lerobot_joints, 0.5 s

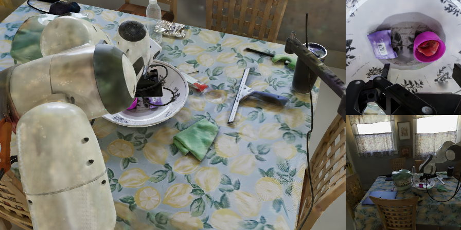R joints -12 40 -17 -100 38 159 -31, 664 -353 103, 38 -12 -92, 39 92 4, 88. Camera -213 -7 966, 60 -33 -73, -49 -87 -1
{"j1.pos": -11.5, "j2.pos": 40.2, "j3.pos": -17.4, "j4.pos": -100.1, "j5.pos": 37.6, "j6.pos": 159.0, "j7.pos": -31.3, "grip.pos": 100}

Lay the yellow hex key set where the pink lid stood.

{"j1.pos": 16.4, "j2.pos": 31.7, "j3.pos": -32.7, "j4.pos": -115.8, "j5.pos": 27.0, "j6.pos": 148.5, "j7.pos": 6.0, "grip.pos": 100}
